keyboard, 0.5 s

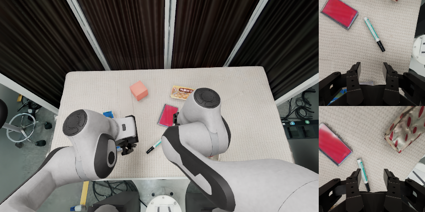R 83 718 166, -11 99 -6, 46 0 -89, 42. L -118 704 138, 27 96 6, 19 1 -98, 42. Camera 874, -1 93 38, 100 1 0

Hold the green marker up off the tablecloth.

R> a27 f34 w3 k1 q5 j1 L> d14 f23 w2 i1 q3 l3
